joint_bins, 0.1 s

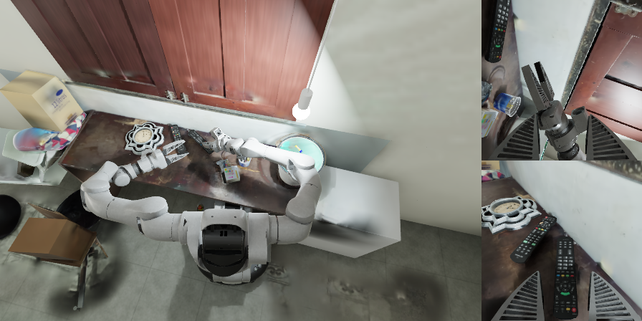R joints -21 -26 -90 -86 79 -25 -19, 634 151 139, 54 55 -63, 71 -70 0, 67. L joints 27 75 103 -64 -145 61 -55, 510 259 250, 55 -83 -8, 32 12 94, 68. Camera -200 -41 1403, 49 0 -87, 2 -100 1

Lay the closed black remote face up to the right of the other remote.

done
